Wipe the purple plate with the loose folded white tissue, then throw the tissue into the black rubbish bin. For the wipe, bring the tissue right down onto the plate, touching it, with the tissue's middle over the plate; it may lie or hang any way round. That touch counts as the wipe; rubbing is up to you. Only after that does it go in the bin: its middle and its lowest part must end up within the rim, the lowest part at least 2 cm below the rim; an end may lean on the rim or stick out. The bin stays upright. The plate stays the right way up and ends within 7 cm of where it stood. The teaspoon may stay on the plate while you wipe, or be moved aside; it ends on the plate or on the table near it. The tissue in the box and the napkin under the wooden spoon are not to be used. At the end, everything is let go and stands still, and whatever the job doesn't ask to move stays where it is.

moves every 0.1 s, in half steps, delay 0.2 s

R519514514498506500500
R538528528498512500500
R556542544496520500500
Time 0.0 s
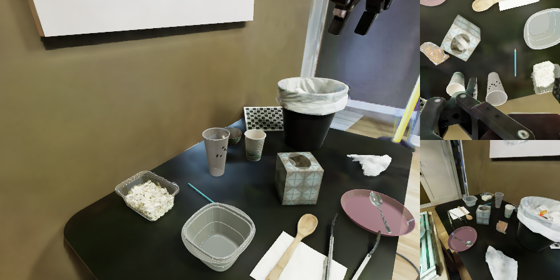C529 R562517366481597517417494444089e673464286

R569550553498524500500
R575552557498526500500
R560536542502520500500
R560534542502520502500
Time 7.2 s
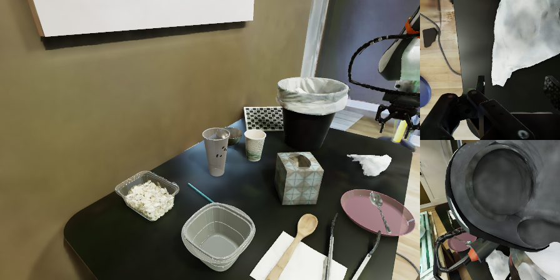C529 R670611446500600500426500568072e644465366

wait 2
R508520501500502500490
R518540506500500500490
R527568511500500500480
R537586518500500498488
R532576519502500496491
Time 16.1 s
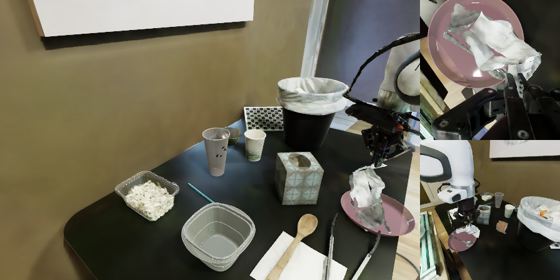C529 R620606393501600499469501595008e643451327

R506518503
R506512503
R504506502
R504504504
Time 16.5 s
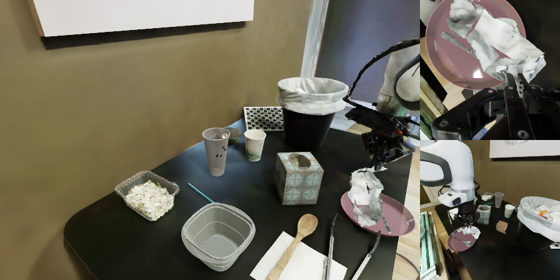C529 R621609393501600499470501595008e641451331

R502502504
R502502504
hold
hold
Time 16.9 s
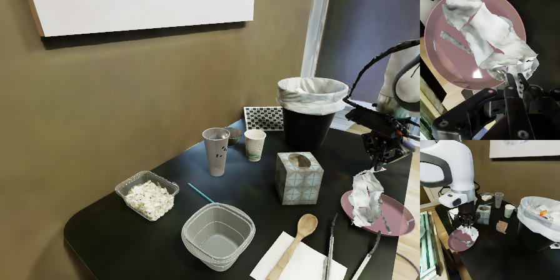C529 R621610394500600500470501595008e641451332

R498502496
R499500494
R497500494
R499500494
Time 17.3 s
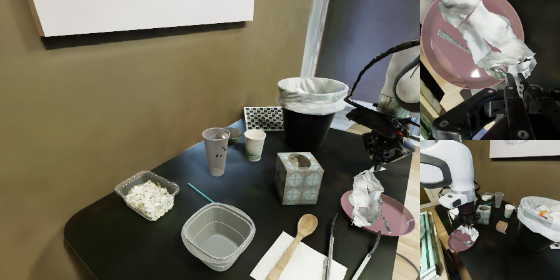C529 R621610394500600500470500595008e641451332

R498498496
hold
hold
hold
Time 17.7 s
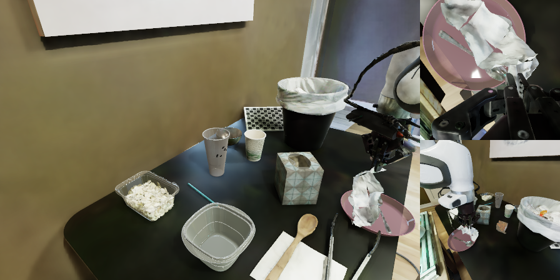C529 R621610393500600500469500595008e641451332

hold
hold
hold
hold
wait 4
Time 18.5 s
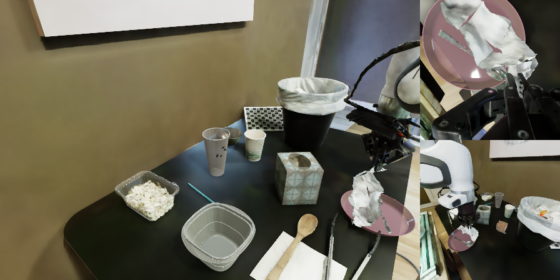C529 R621610394500600500469500595008e641451332

hold
hold
hold
hold
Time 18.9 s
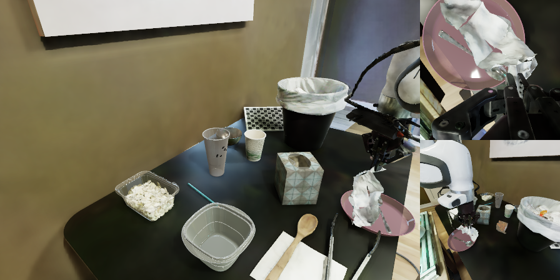C529 R621610393500600501469499595008e642451330

R500474500
R500446500
R499402506
R499366514
R495346536
R493338552
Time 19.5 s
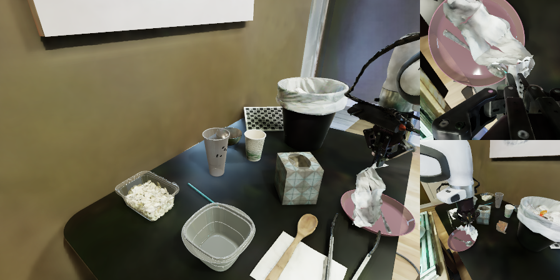C529 R621601394501600499469501595008e646451321

R491346569
R490358583
R487368591
R485374597
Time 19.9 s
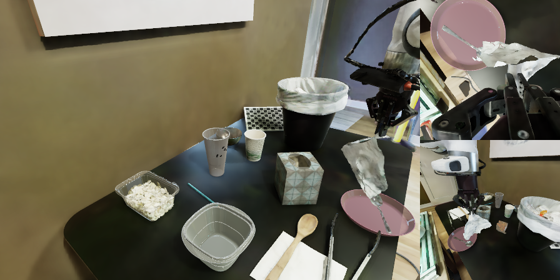C529 R620578402500600502471498596008e653452305

R482378601494498499492
R480380605494496501492
R476386608492496501492
R473390610492496503492
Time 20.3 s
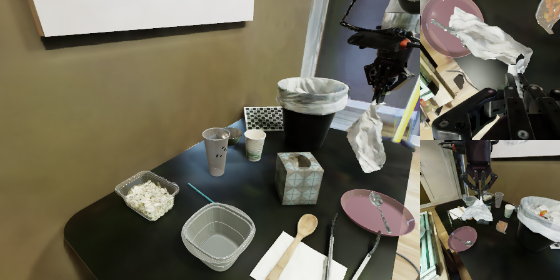C529 R620558414501600504472496596008e653452304

R469392614490494503492
R467392615490494503492
R464398621490494503492
R462402629489494505492
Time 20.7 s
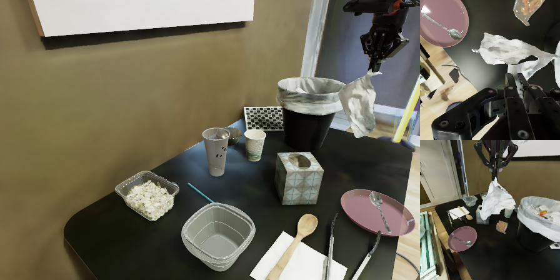C529 R619541426502600505472496596008e651451310

R459416639489494505492
R456426650489494505492
R454450646489492505492
R455472640489492505492
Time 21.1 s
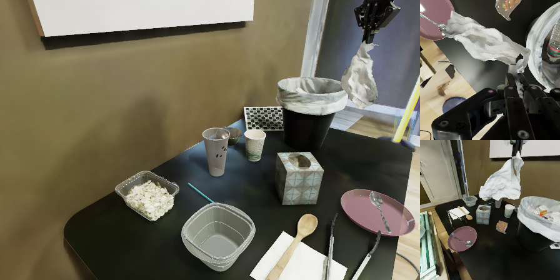C529 R618522443502600505473496596008e645451324

R455488634489492505492
R458500604491492505492
R458508603491492505492
R458512604491490505492
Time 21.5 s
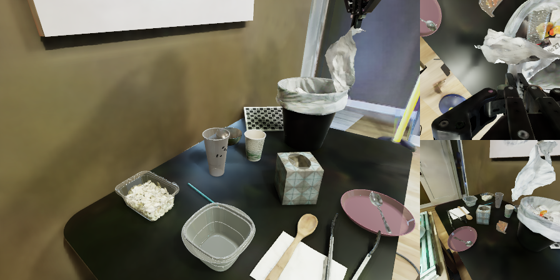C529 R616516459503600504474497596008e639453339

R457514614491490507492
R459518597493490507492
R458526603493490507492
R458532606493490507492
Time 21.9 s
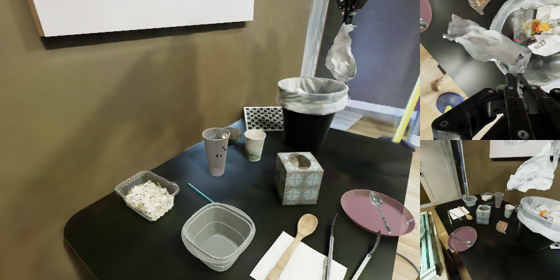C529 R614514470503600503474498596008e635457351

R455532616493490507492
R459534599493490507492
R459558593493490507492
R460582585493490507492
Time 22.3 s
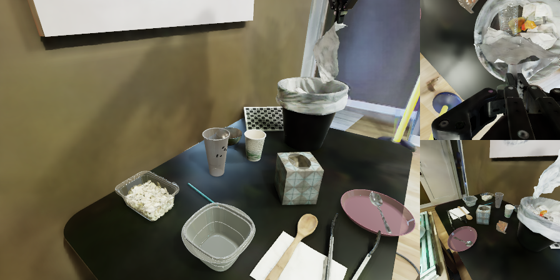C529 R613514481503600503474498597008e632464363

R460598583493490507492
R464614565493490507492
R467624547495490508492
R469630535497490510492
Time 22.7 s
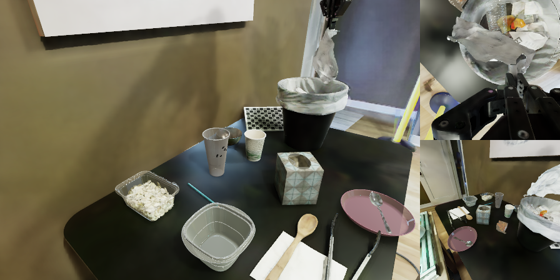C529 R611522490504600501474500597008e629471372

R470606523497490510492
R475608514497490510492
R479612510497490510492
R481618508497492510492
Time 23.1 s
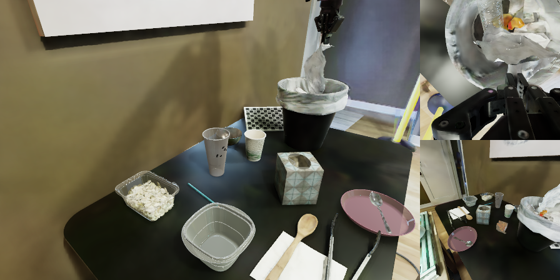C529 R611534494505600501474500596008e628474375

R491624507497492510492
R499626510497492510492
R499610510497492510492
R505606513497492512492
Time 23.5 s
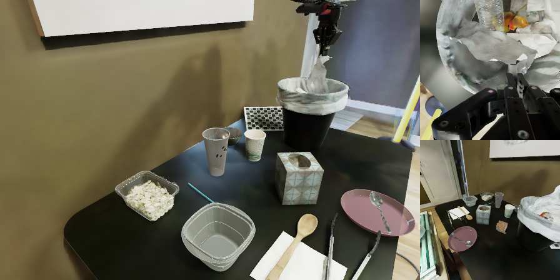C529 R613546495505600501473500596008e629474375

R505598515497492512492
R503594514497492512492
R499586514497492510492
R493578513499492510492
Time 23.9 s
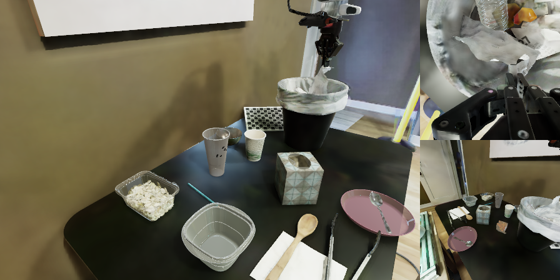C529 R618556495504600501473500596008e629475376

R489572513499492510492
R487566511499492510492
R487564509497494510492
R485562509497494510492
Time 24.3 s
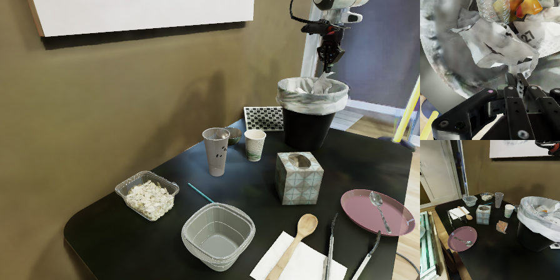C529 R620561496504600501472500596008e630476378

R485562511497494510492
R485562511497492510492
R485560511499492510492
R481554510499494510492
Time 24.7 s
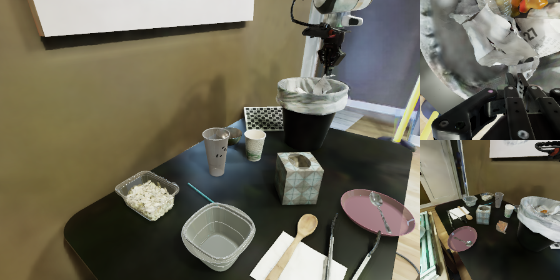C529 R622563497504600501473501596008e630477378

R479548508499494510492
R477544506497494510492
R477544506497494510492
R477544506497494510492
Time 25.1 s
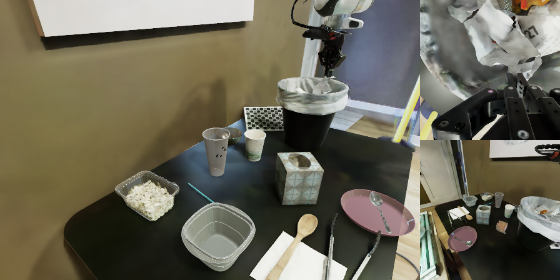C529 R622565497504600501473500596008e630477379

R481540506497494508492
R487528507500496504492
R491514505
R494500503
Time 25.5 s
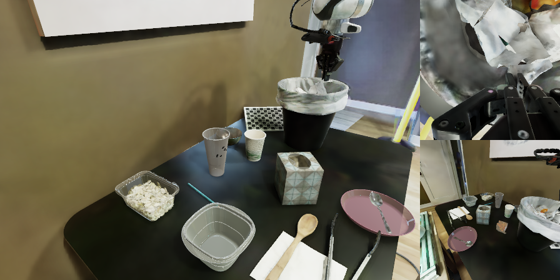C529 R620570497501600500470500595008e630479380

R496492502
R496490502
R498490500
R498492498
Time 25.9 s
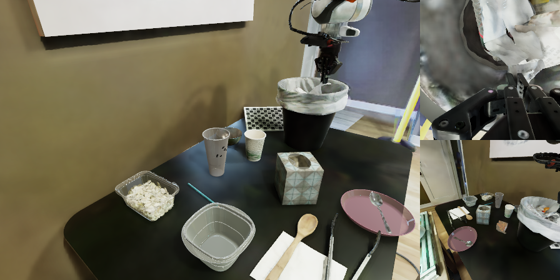C529 R620571498501600500470500595008e630480381

R500496496
R503496494
R503498494
R503498494
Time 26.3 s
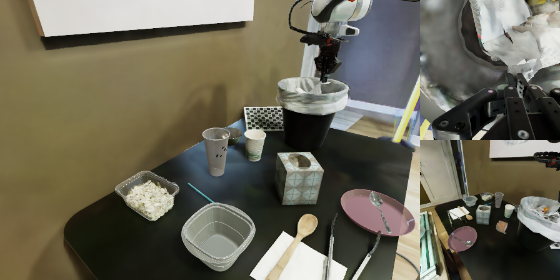C529 R619570498500600501470499595008e630480381

R501498494
R501498494
R501498494
R501500494
R500500496
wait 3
R502500498500500500540
R500500498500500500540
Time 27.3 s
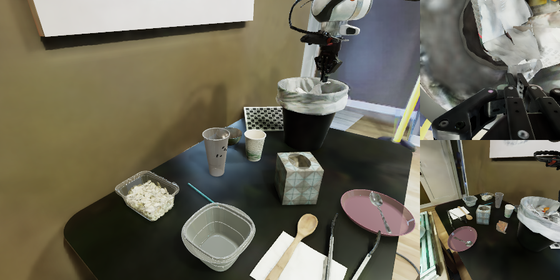C529 R619570498500600500470500595008e630479381

R500500498500500500540
R502500498500500500540
R502500498500500500537
R502500498500500500528
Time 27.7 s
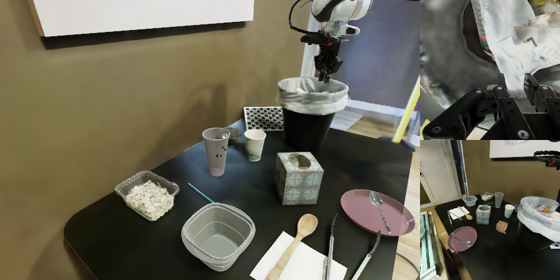C529 R619570498500600500470500595037e630479380

R502500500500500500519
R502500500500500500510
hold
hold
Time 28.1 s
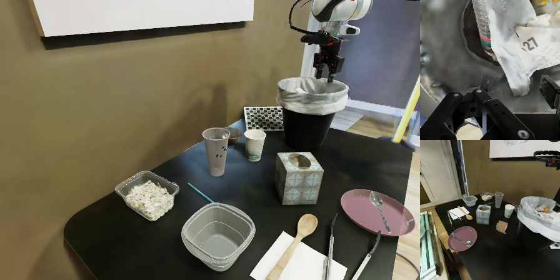C529 R619570498500600500470500595065e630479380

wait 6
R500474502
R500448502
R508406505
R517372510
R540358518
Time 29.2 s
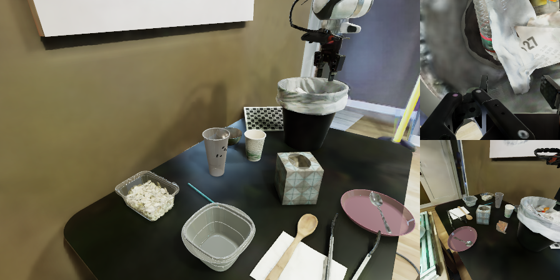C529 R619565497500600500470500595065e631478379

R562360526
R569386531
R567412534
R543454532
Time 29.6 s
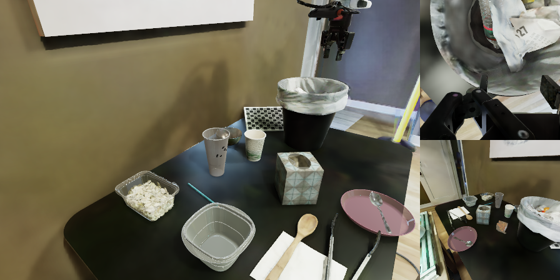C529 R626543498498600500471500596065e634476378

R519486530
R501508528
R494516526
R494514524
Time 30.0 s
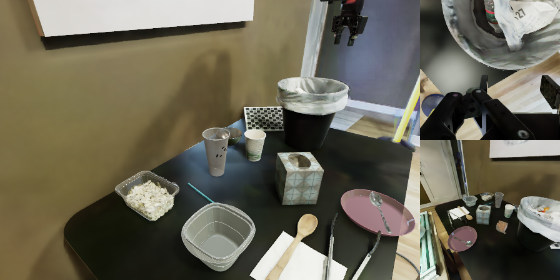C529 R632536499499600500471500596065e636477380

R496510520
R496504518
R498498516
R499492510
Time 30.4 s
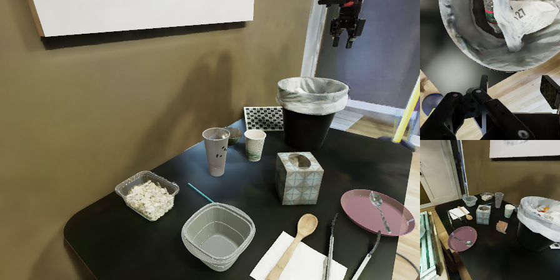C529 R632539500500600499470501595065e636480382

R497490506
R498494500
hold
hold
